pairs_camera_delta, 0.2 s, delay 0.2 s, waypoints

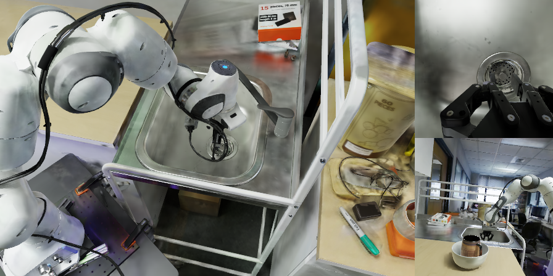R 37 10 1107, -2 58 82, 15 -81 57, 33. Camera 809, 0 -57 -82

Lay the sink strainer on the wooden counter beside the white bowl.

position x=+14 y=-1 z=+14 rotation rx=+0.5 ry=-0.2 rz=-2.0 grip=-1
